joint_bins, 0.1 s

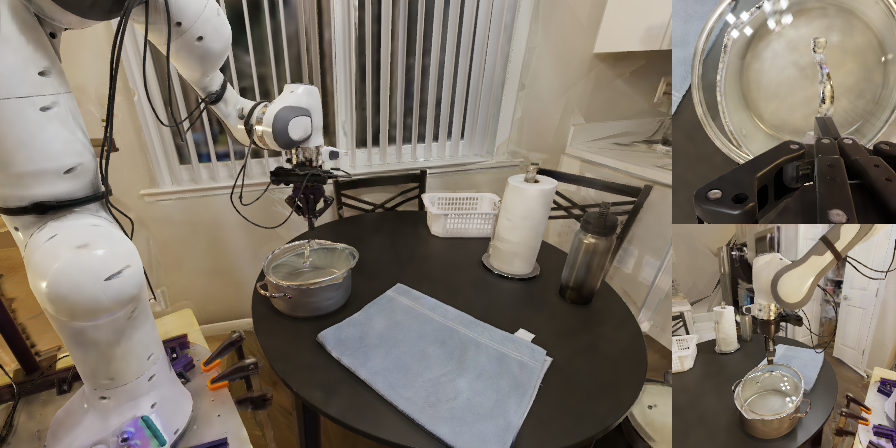R joints 11 -1 13 -136 1 136 -21, 453 196 226, 0 0 -100, -70 71 0, 0. Camera 75 -513 610, 49 76 -43, 83 -55 -3

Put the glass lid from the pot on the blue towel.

129 129 131 126 117 131 139 117
